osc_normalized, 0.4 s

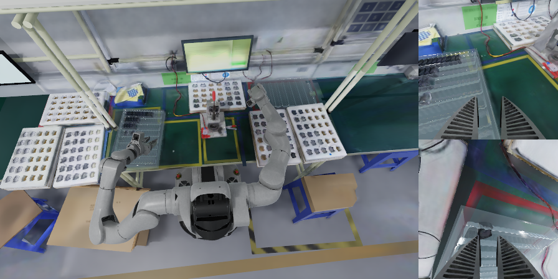R 754 -446 50, 41 -40 -82, 88 42 23, 30. L 451 317 145, 67 -25 -70, -34 -94 0, 41. Camera -167 9 1290, 46 -3 -89, -8 -100 -1

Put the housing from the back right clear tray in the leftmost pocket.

[0.003, -0.001, -0.027, 0.000, 0.000, 0.000, 0.51, 0.000, 0.000, 0.000, 0.000, 0.000, 0.000, 0.29]
